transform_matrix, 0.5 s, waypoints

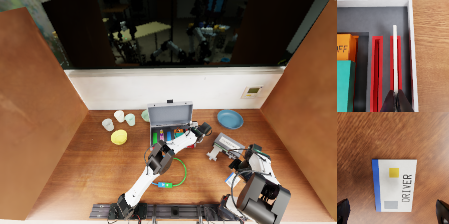R 171 -366 63, -1 0 -100, -78 -63 1, 77. L 445 -128 65, 62 4 -79, 8 -100 1, 3. Camera -75 20 878, 68 2 -74, 1 -100 -2
right matrix: 0.625 -0.780 -0.009 0.171 -0.781 -0.625 0.003 -0.366 -0.008 0.005 -1.000 0.063; gripper: 0.077
left matrix: 0.784 0.077 0.616 0.445 0.065 -0.997 0.042 -0.128 0.617 0.007 -0.787 0.065; gripper: 0.003

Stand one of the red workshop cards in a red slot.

right matrix: 0.625 -0.781 -0.010 0.171 -0.781 -0.625 0.003 -0.366 -0.009 0.005 -1.000 0.063
left matrix: 0.735 0.078 0.674 0.442 0.064 -0.997 0.046 -0.131 0.676 0.009 -0.737 0.061; gripper: 0.000
